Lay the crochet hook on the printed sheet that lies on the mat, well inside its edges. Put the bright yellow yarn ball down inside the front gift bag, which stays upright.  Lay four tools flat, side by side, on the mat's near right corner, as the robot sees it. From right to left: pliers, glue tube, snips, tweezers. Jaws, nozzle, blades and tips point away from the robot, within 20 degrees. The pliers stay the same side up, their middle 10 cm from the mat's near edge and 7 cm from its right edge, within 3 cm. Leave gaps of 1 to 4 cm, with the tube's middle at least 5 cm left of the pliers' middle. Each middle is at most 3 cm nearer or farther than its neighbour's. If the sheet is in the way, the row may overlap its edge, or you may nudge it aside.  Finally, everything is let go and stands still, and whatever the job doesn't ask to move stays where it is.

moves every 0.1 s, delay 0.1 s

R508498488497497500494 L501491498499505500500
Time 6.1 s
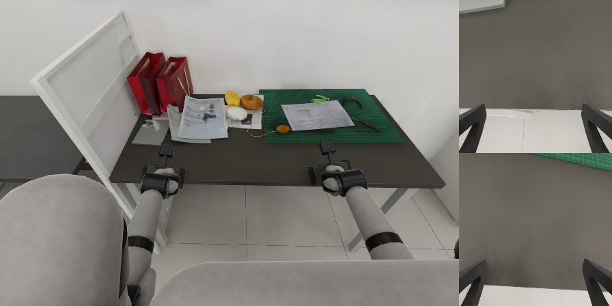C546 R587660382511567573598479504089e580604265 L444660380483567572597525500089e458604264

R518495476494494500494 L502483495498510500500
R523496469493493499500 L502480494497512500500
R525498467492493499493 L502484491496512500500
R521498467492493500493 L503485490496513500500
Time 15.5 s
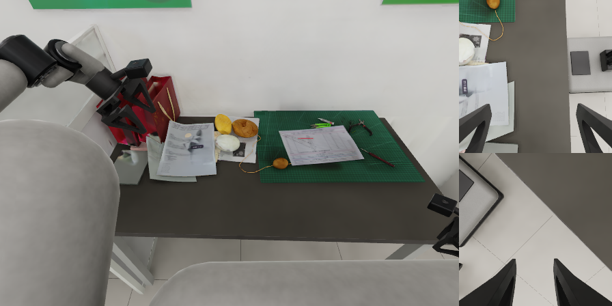C546 R630648310482596520574500568035e600588219 L450584360558582498497500400079e409544270

B519495500
B519495501
B519495501
B519495500
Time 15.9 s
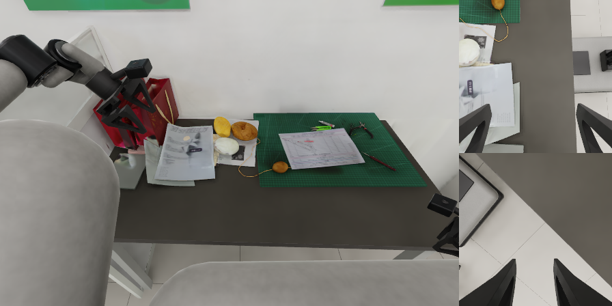C546 R633642309482596520573500568035e605583218 L453579358558582499498500400079e413539268

B519496500
B519496500
B518496500
B518495500
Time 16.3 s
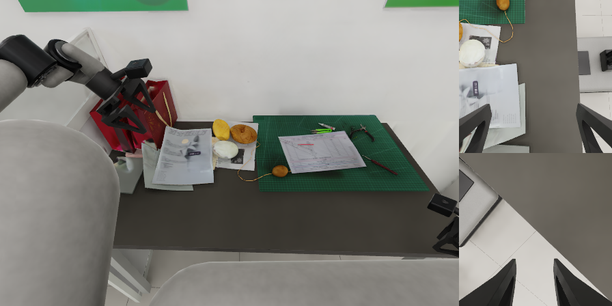C545 R630647315481596520573500569035e602587224 L449583363558582499499500400079e410543272

B518495500
B519495500
B519495500
B519495500
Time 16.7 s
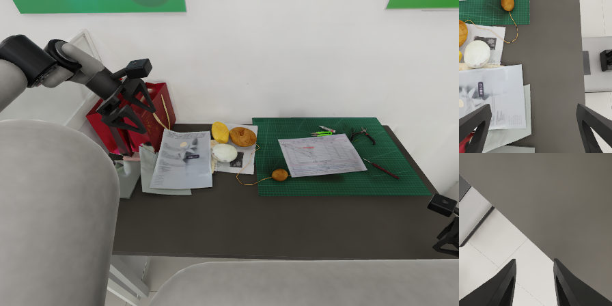C545 R634645306482596520574500567035e605585215 L455582356558582498497500400079e414541266

B519495500
B519496500
B519496500
B519496500
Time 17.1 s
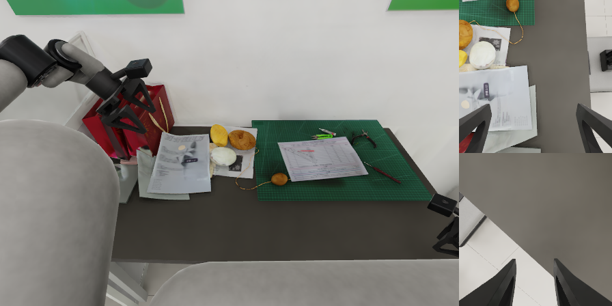C546 R631648310482596520574500568035e602588219 L451585360558582498497500400079e410544270

B519495500
B519495500
B519495500
B519495500
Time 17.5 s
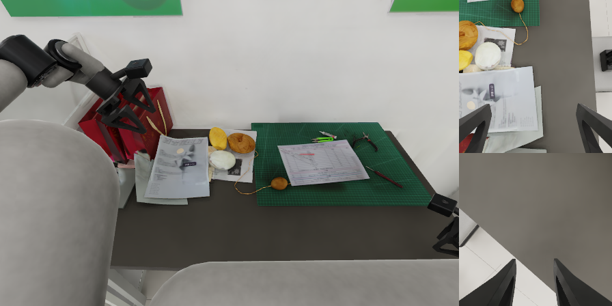C546 R631650306482596520573500568035e603590214 L451586355558582499498500400079e411546264

B519495500
B518495500
B518496500
B518496501
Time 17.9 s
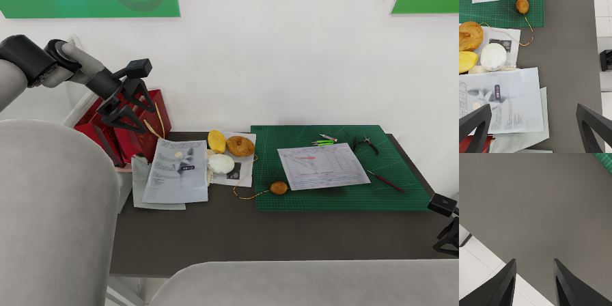C545 R630647309482596520574500567035e600587218 L451584360558582498496500400079e410543270

B519496501
B519495500
B519495500
B519495500
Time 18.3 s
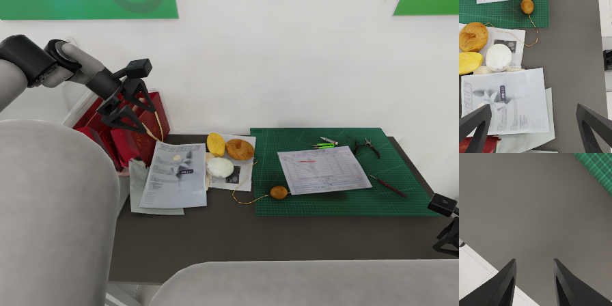C546 R627651311482596520573500568035e599591220 L447588360558582499497500400079e407547270

B519495500
B519496500
B519496500
B519496500
